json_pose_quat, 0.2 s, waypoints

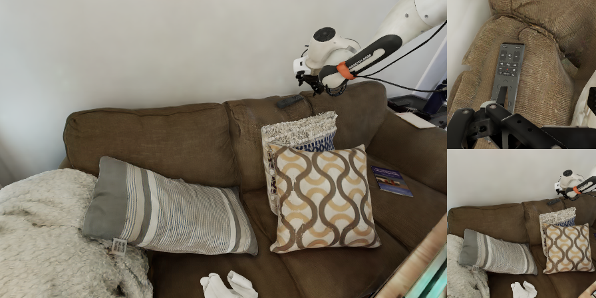R 791 -230 633, 38 -52 -77, -92 -21 -32, 87. Camera 144 674 947, 69 -45 -57, -51 -86 5
{"arm": {"position": [0.791, -0.230, 0.633], "rotation": [0.072, 0.703, -0.624, 0.335], "gripper": 0.087}}

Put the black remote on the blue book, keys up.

{"arm": {"position": [0.823, -0.209, 0.622], "rotation": [0.056, 0.681, -0.655, 0.322], "gripper": 0.088}}
